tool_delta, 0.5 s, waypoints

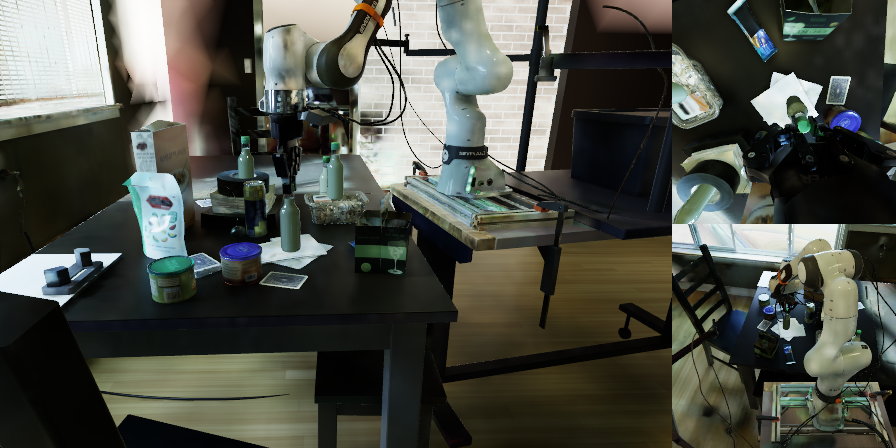R -109 237 982, 1 100 -2, -23 -1 -97, 26. Camera 402, 0 32 95, 100 0 0

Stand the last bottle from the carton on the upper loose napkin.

R496500503502499497474
